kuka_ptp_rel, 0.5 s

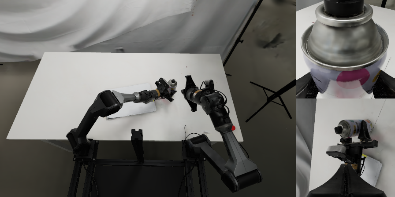R joints 23 47 -52 0 58 89, 216 -226 281, 64 22 -74, -69 -25 -67, 0. L joints -52 135 -85 5 -21 -6, 364 -204 66, 53 -74 -41, -81 -58 0, 60. Camera -177 -47 928, 47 -1 -88, 1 -100 1

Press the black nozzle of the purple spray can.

L: PTP_REL {A1 -0.24, A2 -0.13, A3 -0.20, A4 -2.17, A5 0.47, A6 2.05}
L: GRIP(99.6)
